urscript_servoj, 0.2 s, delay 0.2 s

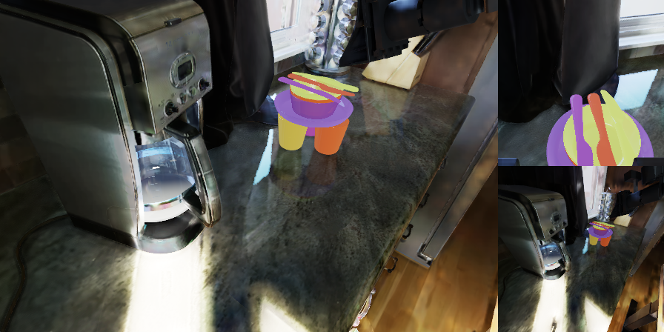R joints 6 99 104 -31 15 8, 497 10 239, 89 -18 -41, -20 -98 -1, 24. Camera 271 548 411, 52 -60 -60, -75 -66 2
servoj([0.0994, 1.7254, 1.8212, -0.5418, 0.2695, 0.1389])
rq_move(173)

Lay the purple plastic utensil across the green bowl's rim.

servoj([0.0983, 1.7518, 1.8197, -0.5509, 0.2772, 0.1429])
